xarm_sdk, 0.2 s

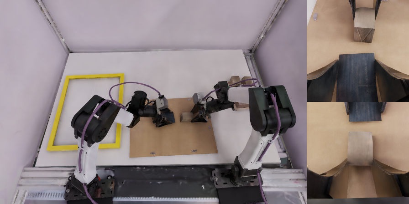R 293 -169 27, -2 88 -48, 100 1 -2, 39. L 307 -57 23, 1 -96 -29, -100 -3 4, 65. Camera -98 30 856, 51 -1 -86, -7 -100 -3
right.set_servo_cartesian([293.1, -169.2, 26.7, -178.1, -61.5, 89.0])
right.set_gripper_position(378)
left.set_servo_cartesian([307.2, -57.0, 23.1, 171.4, -73.1, -80.3])
left.set_gripper_position(634)

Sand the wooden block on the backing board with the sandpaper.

right.set_servo_cartesian([293.7, -172.3, 22.7, -178.0, -61.5, 88.8])
right.set_gripper_position(0)
left.set_servo_cartesian([304.2, -67.2, 58.5, 174.3, -74.2, -81.8])
left.set_gripper_position(231)
